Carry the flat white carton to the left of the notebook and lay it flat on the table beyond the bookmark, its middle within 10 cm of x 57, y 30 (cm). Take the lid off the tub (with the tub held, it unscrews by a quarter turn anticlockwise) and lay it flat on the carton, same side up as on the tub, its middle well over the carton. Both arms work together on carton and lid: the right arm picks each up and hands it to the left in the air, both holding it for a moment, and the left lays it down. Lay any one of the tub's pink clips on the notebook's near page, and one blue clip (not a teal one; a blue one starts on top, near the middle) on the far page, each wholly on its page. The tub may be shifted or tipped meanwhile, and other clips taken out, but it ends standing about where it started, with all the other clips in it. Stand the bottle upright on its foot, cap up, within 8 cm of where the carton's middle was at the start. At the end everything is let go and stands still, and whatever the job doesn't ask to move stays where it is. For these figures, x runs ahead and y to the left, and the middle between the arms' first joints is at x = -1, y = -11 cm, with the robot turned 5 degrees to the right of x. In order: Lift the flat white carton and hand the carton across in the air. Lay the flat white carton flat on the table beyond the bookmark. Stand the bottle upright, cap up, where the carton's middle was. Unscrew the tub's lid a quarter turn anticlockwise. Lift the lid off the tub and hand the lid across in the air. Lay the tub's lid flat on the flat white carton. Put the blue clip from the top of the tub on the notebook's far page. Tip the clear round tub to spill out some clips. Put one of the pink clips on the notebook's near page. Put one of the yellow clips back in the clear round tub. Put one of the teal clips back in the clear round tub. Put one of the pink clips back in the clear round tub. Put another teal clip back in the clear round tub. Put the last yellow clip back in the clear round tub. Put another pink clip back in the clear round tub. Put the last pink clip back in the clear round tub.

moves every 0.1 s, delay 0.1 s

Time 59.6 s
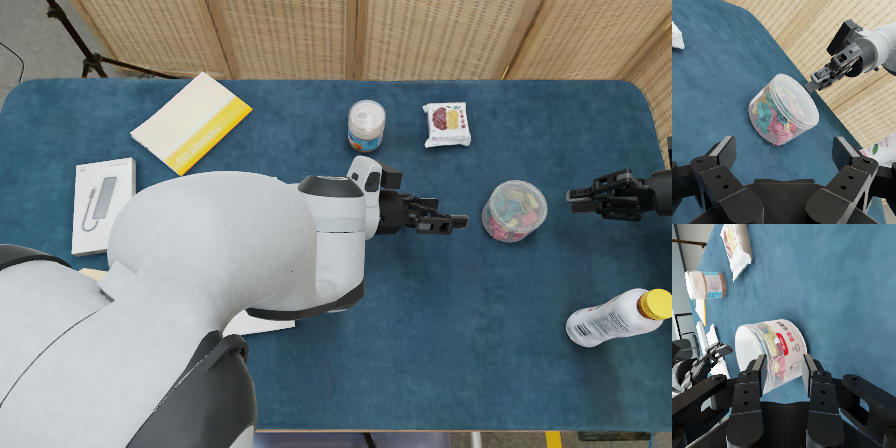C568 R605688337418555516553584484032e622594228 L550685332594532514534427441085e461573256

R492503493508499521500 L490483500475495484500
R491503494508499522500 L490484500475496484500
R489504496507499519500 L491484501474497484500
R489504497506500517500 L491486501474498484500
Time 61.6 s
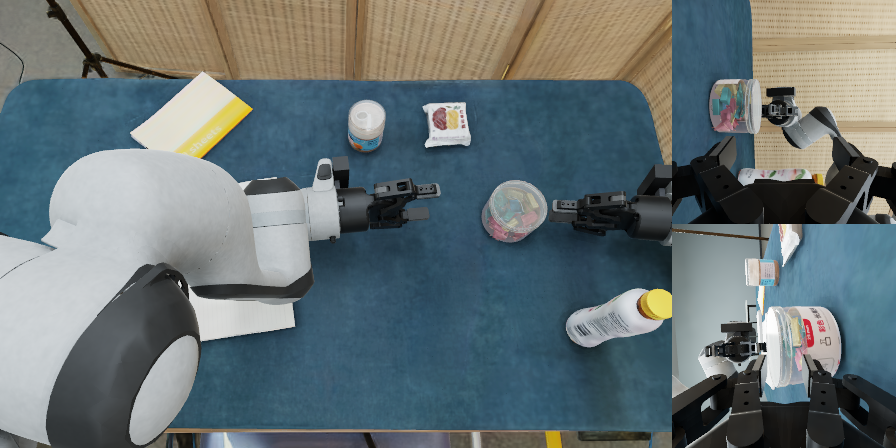C568 R597690334405525519524597495032e628609225 L542677333599500510500400500085e451578264

R501501499 L500502501
hold
hold
L499498499
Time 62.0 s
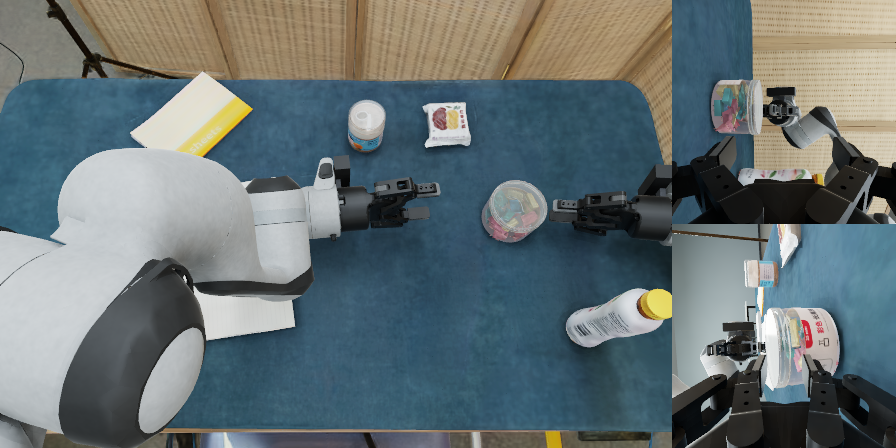C568 R597690335405525520524597495032e628609225 L542678334600500510499400501085e451579265

L499498499
L499498499
L499498499
L499498499
L499498499
L499498499
R498500499 L499498499
R496500499 L499498499
R494499500 L499499498
R492499500 L499500498
R491498501 L499501498
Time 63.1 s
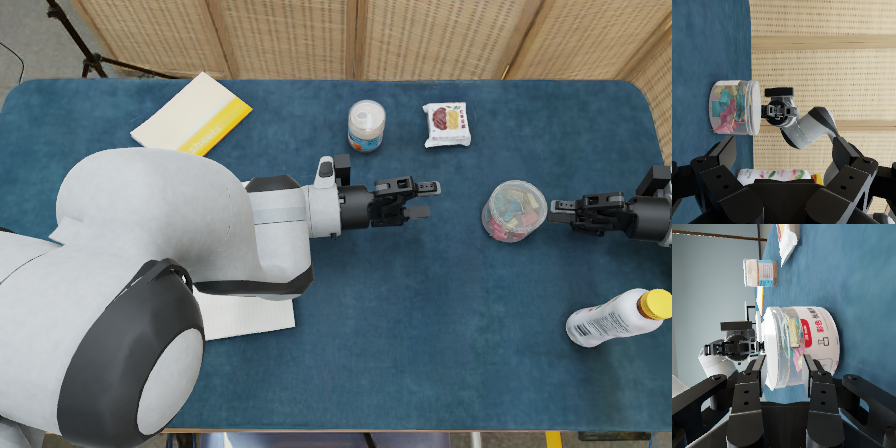C568 R596690334405525519524597494032e628609225 L542677334600499510499400500085e451579265

R490497502 L499501498
R493496502 L499501498
R495496502
R497495503501500500468
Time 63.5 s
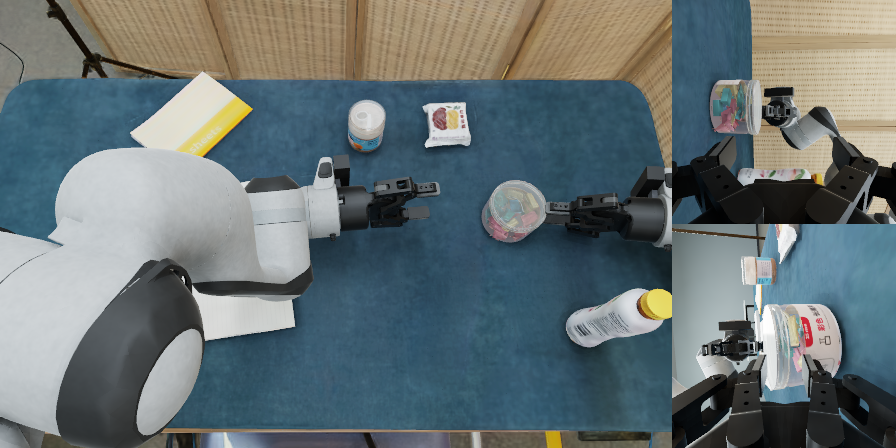C568 R594691334405526519525597494032e628608225 L542677334600500510500400501085e451579265

R498495503501500500468
R498496503501500500471
R498496503501500500480
R498498502500500500488
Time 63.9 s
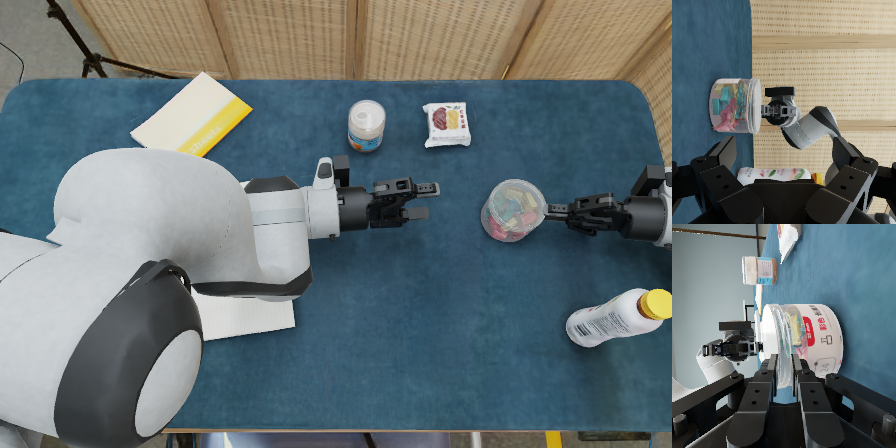C568 R594690334405526519525597494011e628608225 L542677334600500510500400501085e451579265

R498498502500500500489
R498498502500500500489
R498498502
R499499502
hold
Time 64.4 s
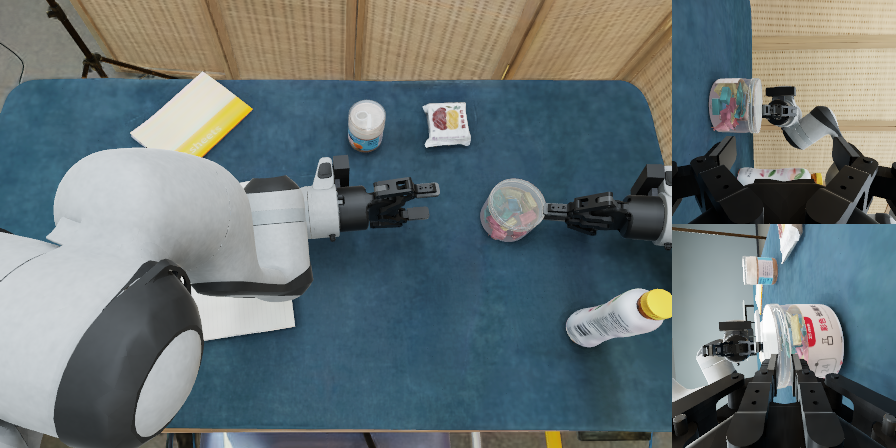C568 R594690334405526519525597495011e628607225 L542677334600500510500400501085e451579265

hold
R500495501
R500491501
R500487501
R501485501
R501488499
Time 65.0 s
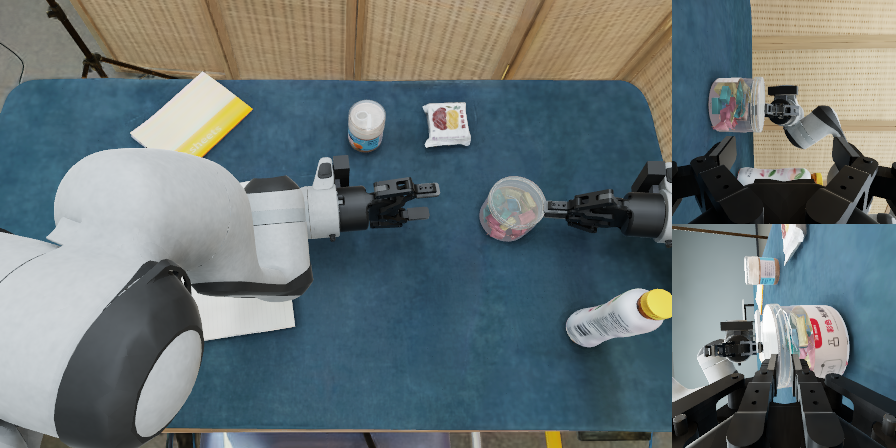C568 R593687335405526519526596496011e628606225 L542677334600500509500400501085e451579265

R501492498
R501496497
R501497497
R502498497
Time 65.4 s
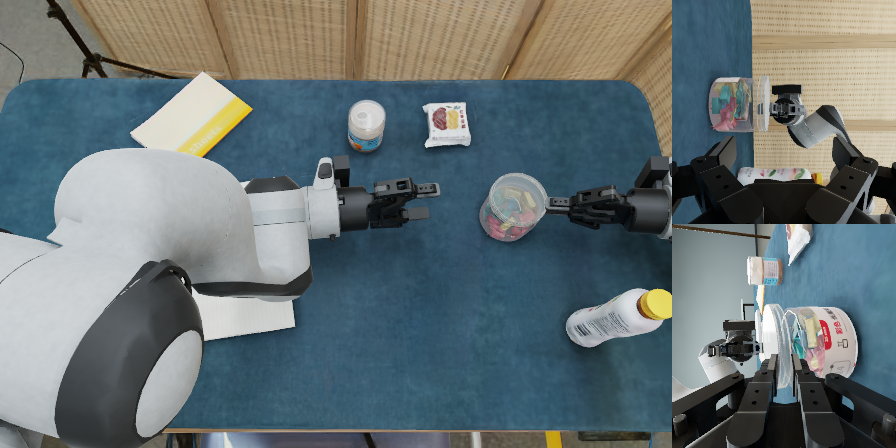C568 R593686335405527518527596495011e627605225 L542677334600500509500400501085e451579265

R502498497
R502499498
R502499498
hold
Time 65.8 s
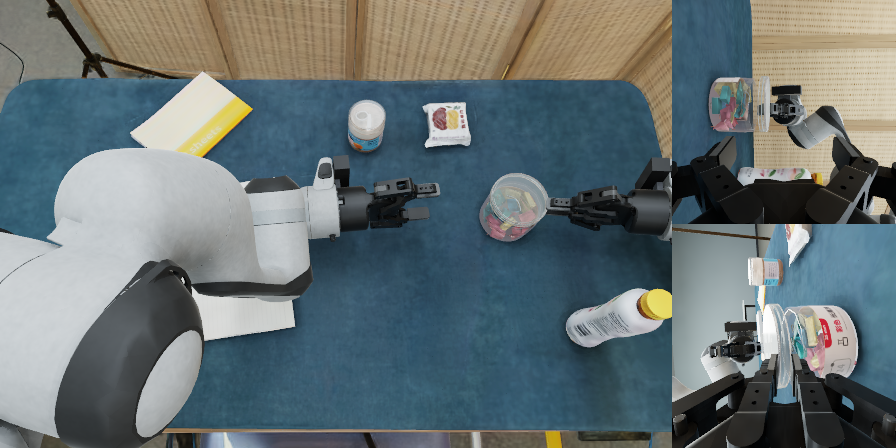C568 R594686335405526519526596494011e628605224 L542677334600500509500400501085e451579265

hold
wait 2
R491486501500496501490
R483473501500493501490
R481470502500492501490
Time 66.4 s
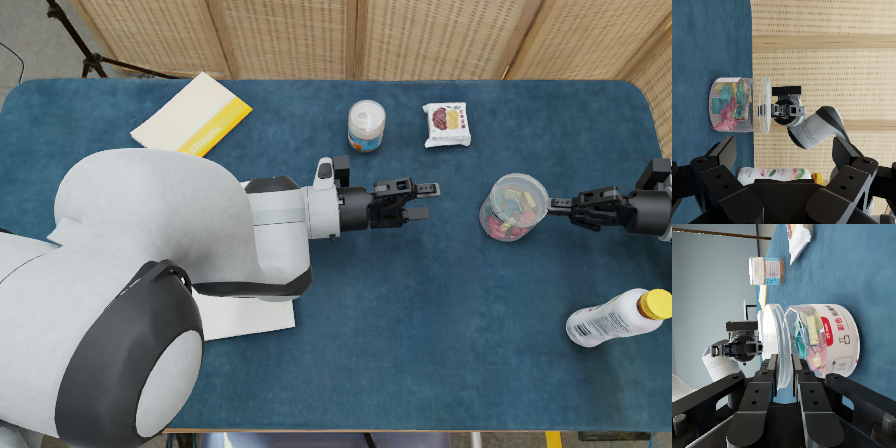C568 R592683335405525517524597495011e627604224 L542677334600500510500400501085e451579265

R473476501500492500490
R468486500500492499490
R471495499500494499490
R473500499500495500490 L507500501500500500465
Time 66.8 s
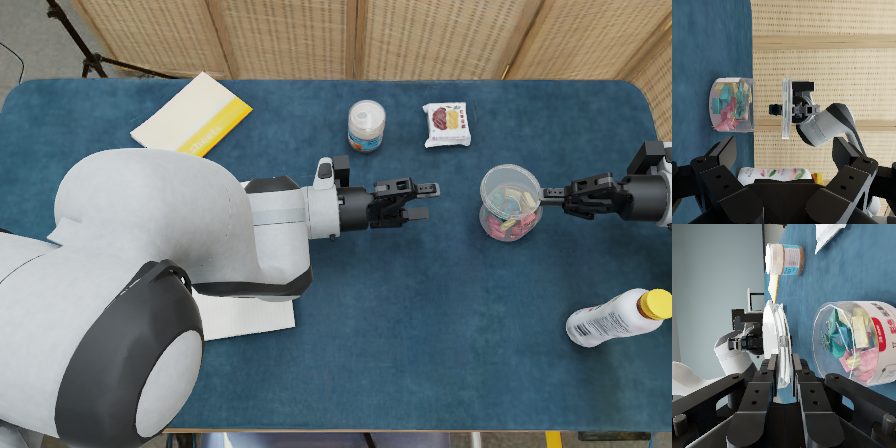C568 R584676335403524510524597497011e626601226 L542677334600500510500400501085e451579265

R477502499500496500490 L512500502500500500465
R485502500 L513500502500500500469
R487502501 L516499504500499500480
R489502502501499499490 L516500505500499499489
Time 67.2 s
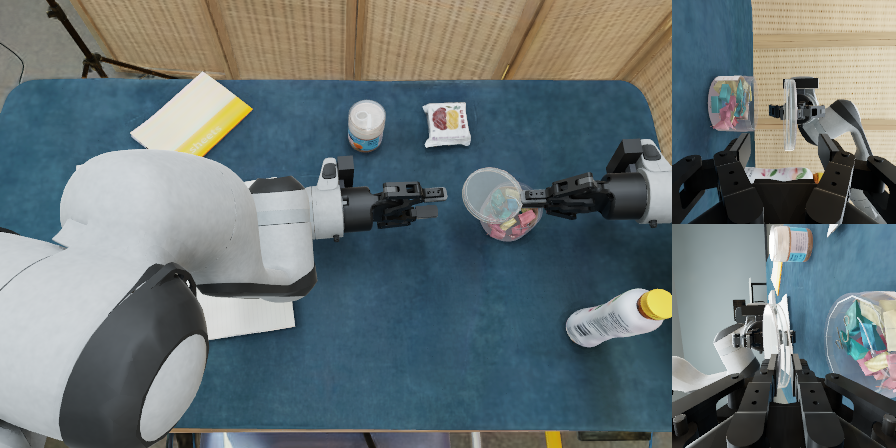C568 R578676334403522507522597497011e625600227 L544677333600501509501400500051e452579265

R490502503 L516500505
R493503504 L512501505
R496503505 L511502506
R498503505 L511502507
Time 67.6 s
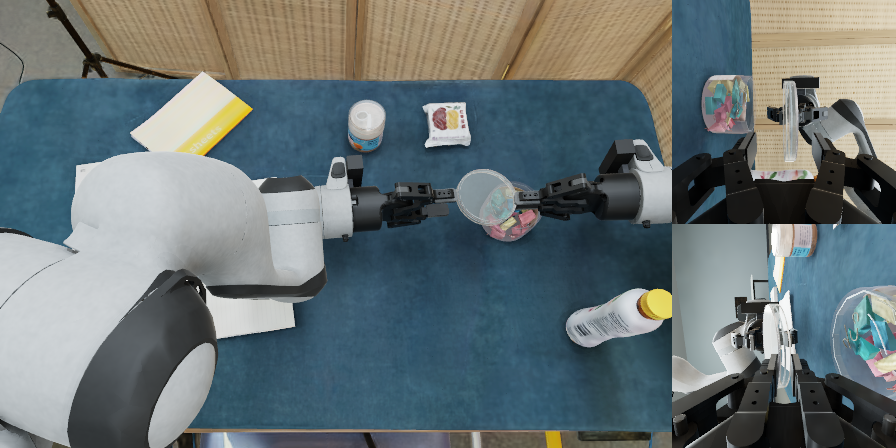C568 R576676333403522505522598497011e625600227 L548676333600501509501400500050e454579264

R499503505 L512503507
R499503504 L514503507
R499502503 L513503506
R500502501 L510503506
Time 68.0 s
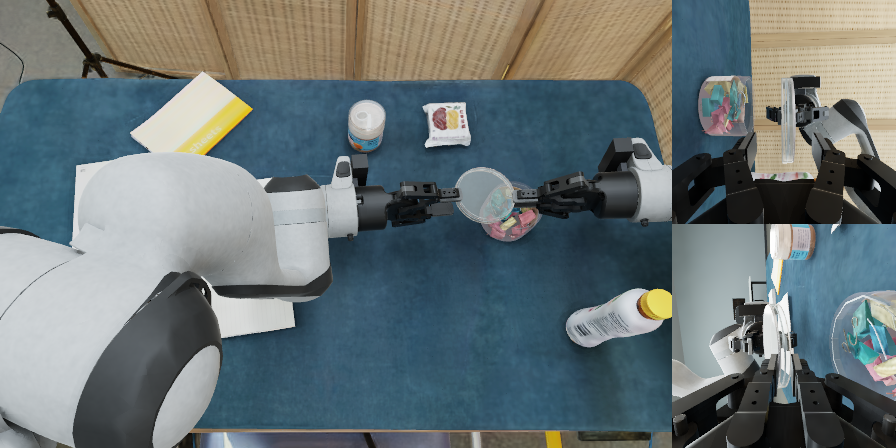C568 R575676334403523506523597497011e624600228 L550676333600501509501400499050e455579264

R501502500 L507503506
R502502499 L504503506499499498460
R502502499 L504503506499499498460
R502502499 L503503506499499499460
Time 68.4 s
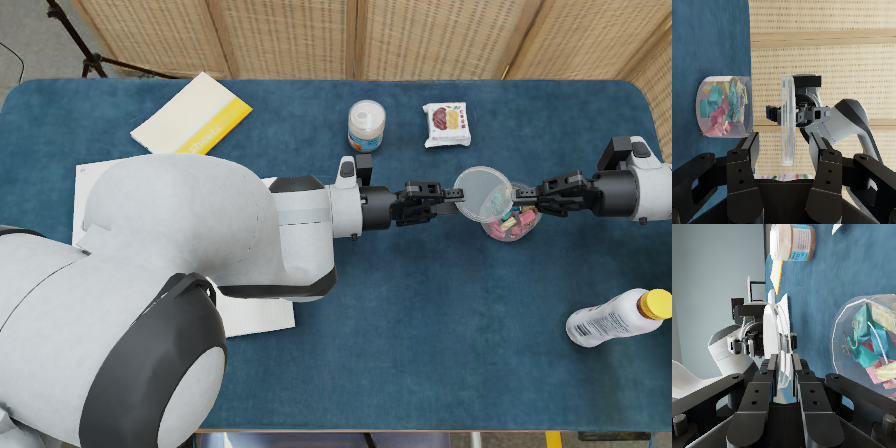C568 R575676335403524506524597498011e624600228 L551677334600501509501400499036e455580264

L502502504499499499464
L500500503499500499475
L499499502499500499485
L498499501499500500489
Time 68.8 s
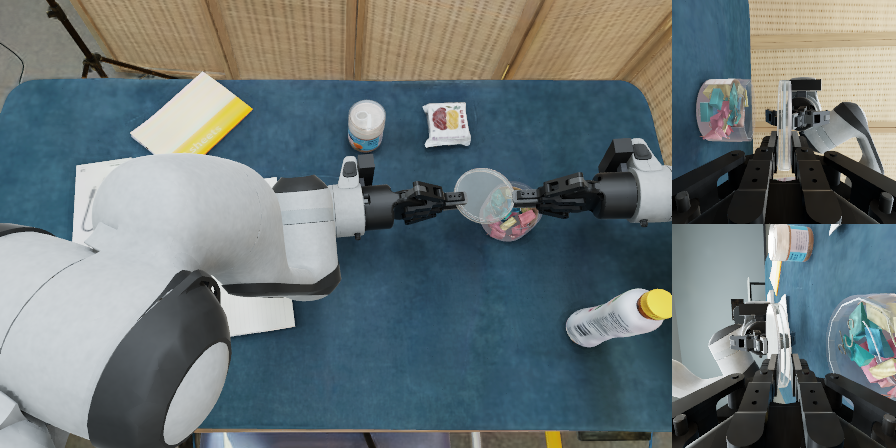C568 R576677335403524507524597498011e624600228 L552677334600500510500400500011e455581265

R499498500 L498499501499500500489
L498499501500500500489
hold
hold
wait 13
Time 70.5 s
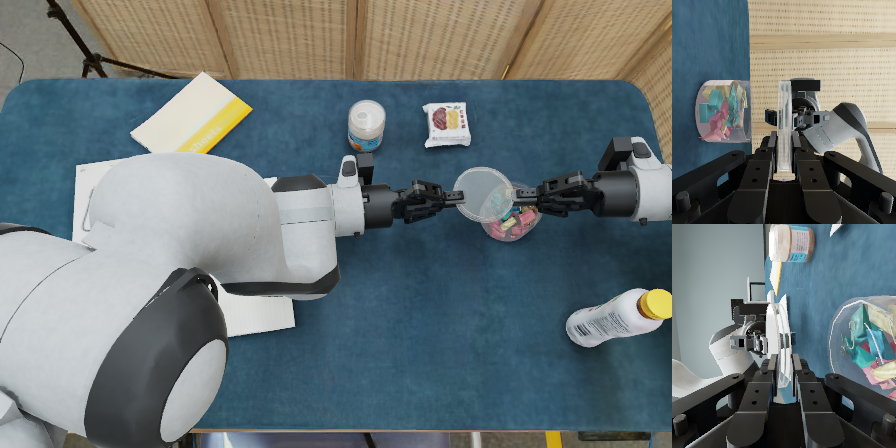C568 R576677335403524507524597498011e624599228 L552677335600500510500400500011e455581265

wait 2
R500500498499499500525
R500500498499499500525
R500500499499499500525
R502502501500500499516
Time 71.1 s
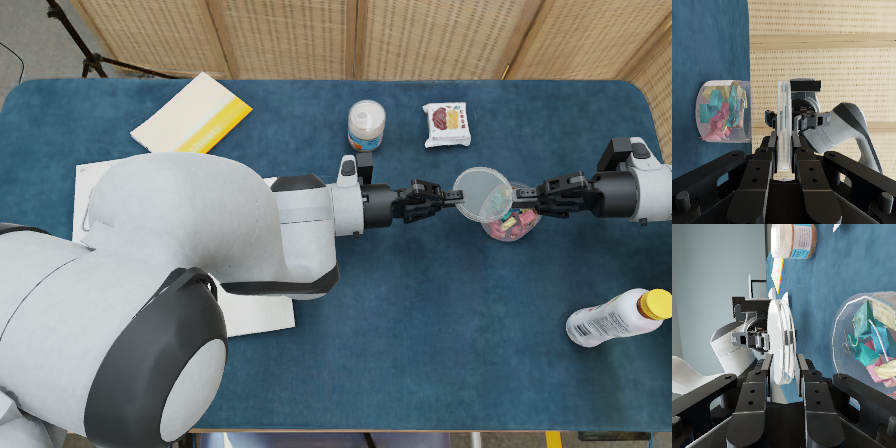C568 R575676333403522505522597499029e624599228 L551677335599500510500400500011e455581265

R503503504500502498507 L503500497
R503504505 L504499496
R503504505 L505499496
R502504504 L504499496
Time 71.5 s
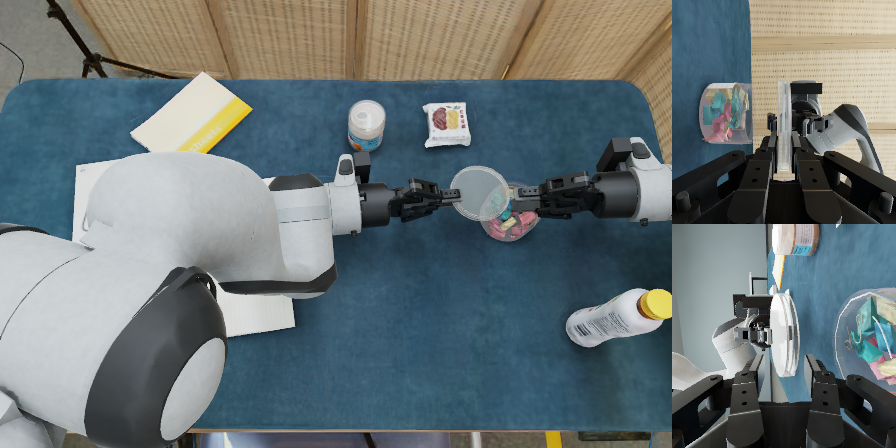C568 R575676334403523505523597499036e624599228 L551677336599500510500400500011e455581265

R501504504 L504499496
R500503502 L502500497
R500502501 L501500499
hold
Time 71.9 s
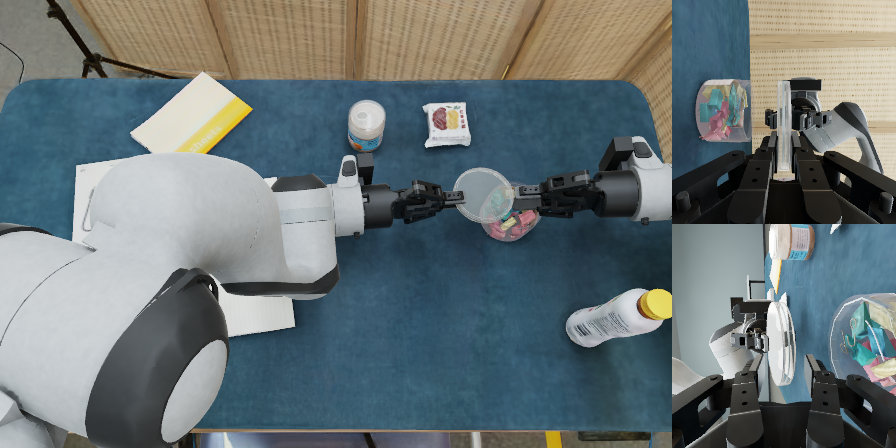C568 R576676335403524506524597498036e624599228 L552677335600500509500400500011e455581265

R505501500 L489500499
R510501500 L479500499
R510500501 L465496498
R508499501 L453491497
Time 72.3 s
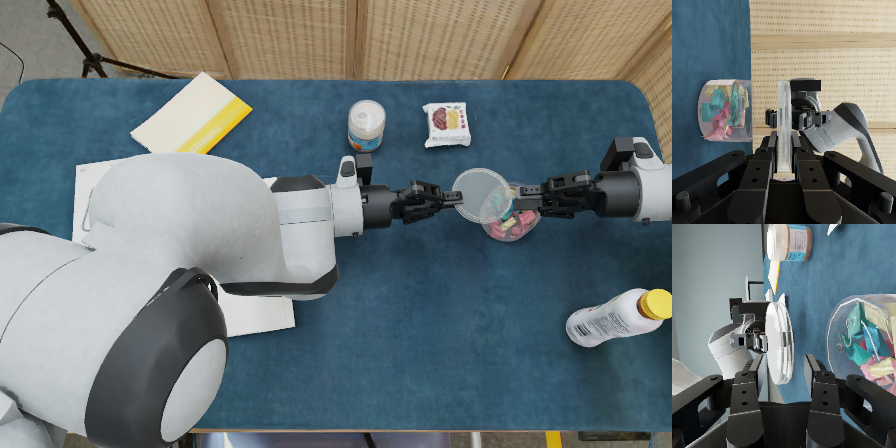C568 R577677335403525507525597498036e624599228 L549678335599501510501400501011e454581265

R505498500 L445484496
R502498499 L454483494
R502497500501500498500 L454483493500501501490
R501496501503502494500 L455484492499501502490
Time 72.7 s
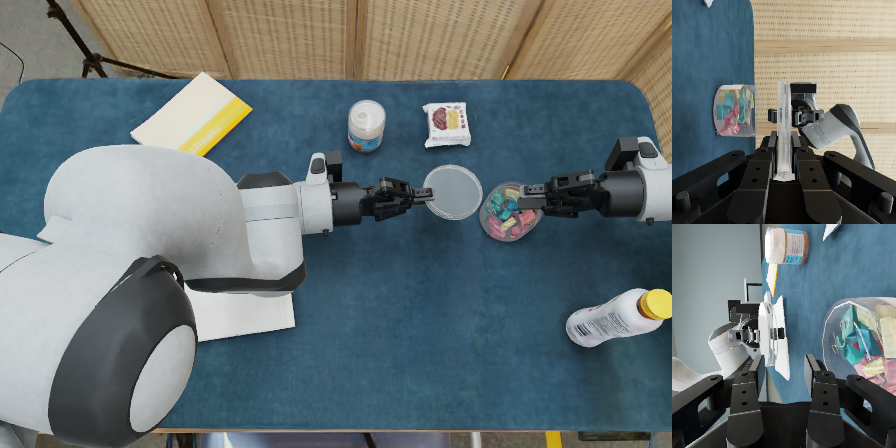C568 R578677335404526507525597498036e624599228 L536676336599501511501400500011e449577265

R501495503504504490500 L451484492499501503490
R500495502504504490500 L459485493
R498494499505504489500 L456486493499500502490
R497495497506505487500 L455487493499500502490
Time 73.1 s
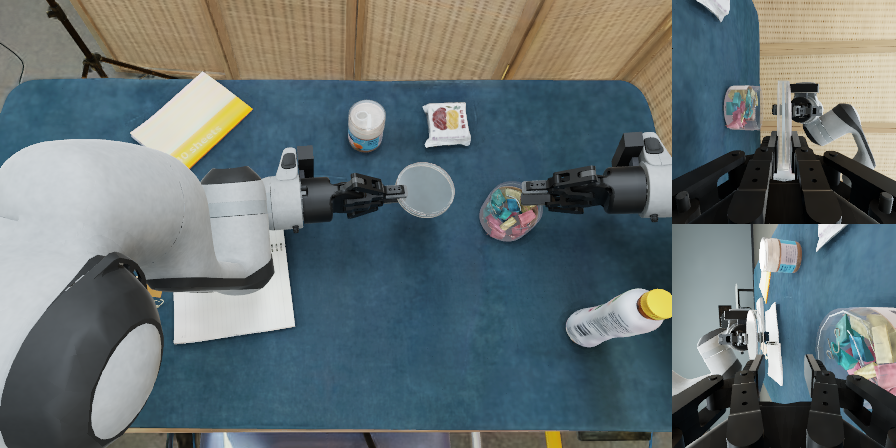C568 R580677337406533511533595498036e623595227 L524674336599505511505400500011e444573262

R496497496507506486500 L451488493499501502490
R496497494507504488500 L459488493
R495497493507504488500 L457488494499501501490
R496498494507504487500 L455489495499500501490
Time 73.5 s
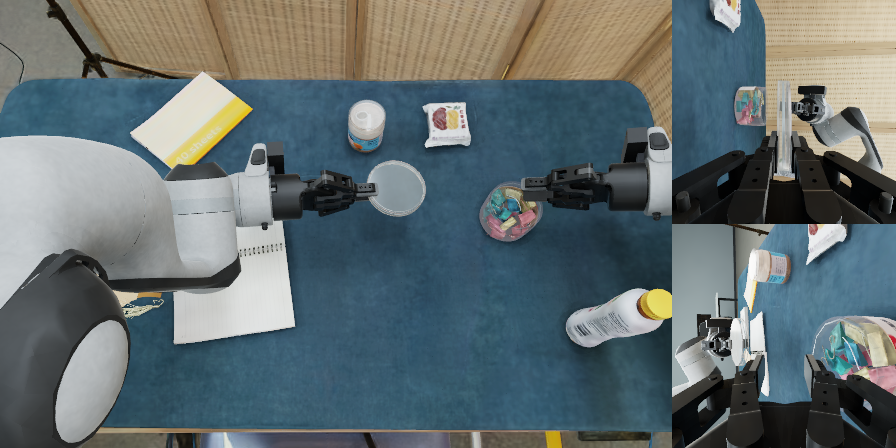C568 R580676338411543518543590501036e621588225 L512673337599509511509400501011e440570260

R496498495507505486500 L451489495499500501490
R496498495506504488500 L459489494
R496497494506504488500 L458489494499501501490
R497498495507504487500 L457490494
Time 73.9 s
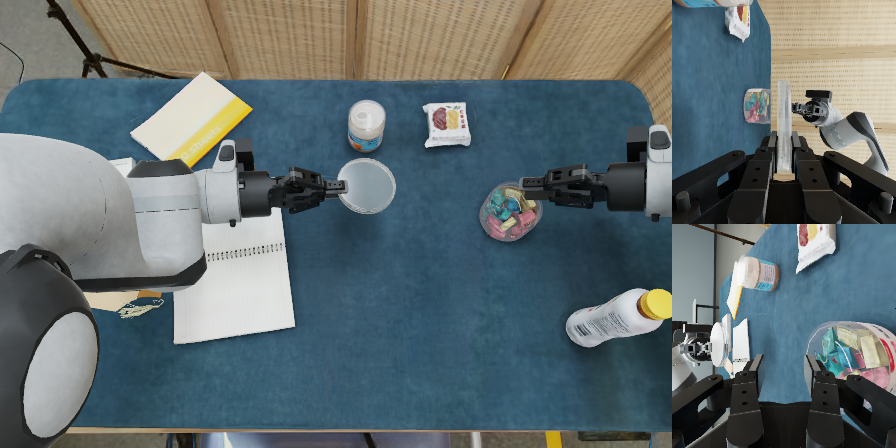C568 R580676339418552523554584502036e619582222 L500672337599512512512401501011e436568259

R497498495507505486500 L453490495499501501490
R496498494506504488500 L461490495
R496498494506504488500 L458491496499500500490
R497498494506504487500 L457491495499500500490
